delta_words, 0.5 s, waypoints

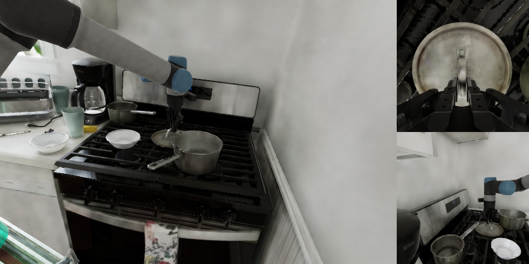R -71 390 874, 0 100 -1, 56 0 -83, 12. Camera 498, 4 42 91, 99 -11 0

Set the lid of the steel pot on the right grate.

R down 7 tipaway 0 close 7
